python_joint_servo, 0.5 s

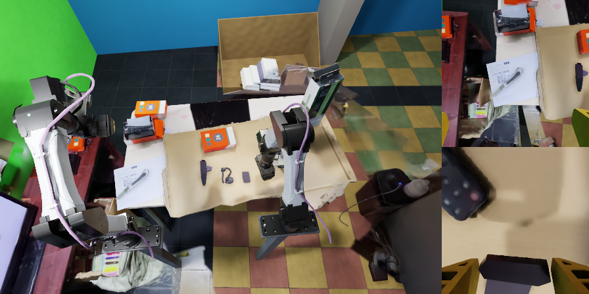R joints 5 126 47 -12 0 85, 278 -253 63, -1 0 -100, -98 -18 1, 52. L joints 13 76 98 -84 5 11, 269 330 511, 48 3 -88, 2 -100 -2, 93. Camera -195 -36 1136, 50 -3 -86, -9 -100 -2
right.servo_j([0.089, 2.193, 0.820, -0.206, -0.001, 1.484])
right.gripper.move(0.052)
left.servo_j([0.236, 1.326, 1.719, -1.467, 0.086, 0.196])
left.gripper.move(0.093)

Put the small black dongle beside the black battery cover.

right.servo_j([0.103, 2.295, 0.831, -0.121, 0.007, 1.564])
right.gripper.move(0.047)
